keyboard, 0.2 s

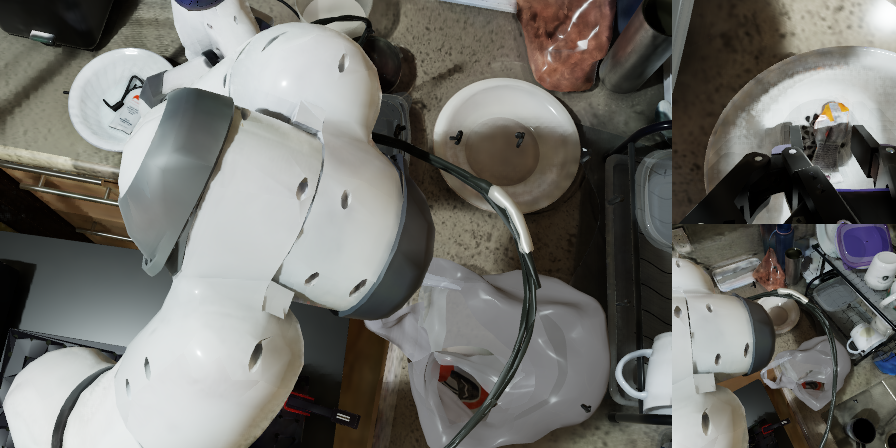R -149 1010 470, 0 100 -2, -95 -1 -32, 42. Camera 1036, 0 96 28, 100 0 0

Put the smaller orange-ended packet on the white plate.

-
